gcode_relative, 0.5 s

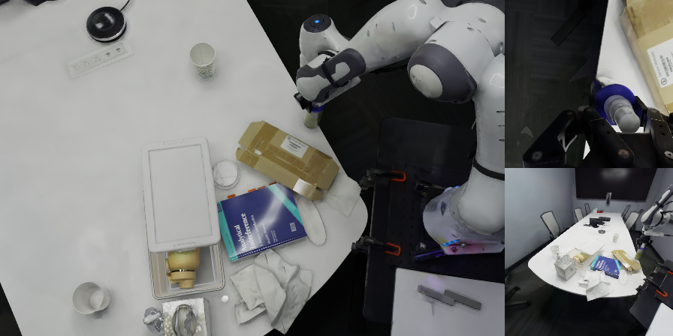R 389 -311 129, -14 16 -98, 75 66 0, 50. Camera 486 355 1483, 5 -31 -95, -99 -15 0

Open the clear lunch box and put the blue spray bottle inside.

G91 G1 X8.4 Y11.7 Z87.8 A0.0 B0.0 C0.0 S10.0
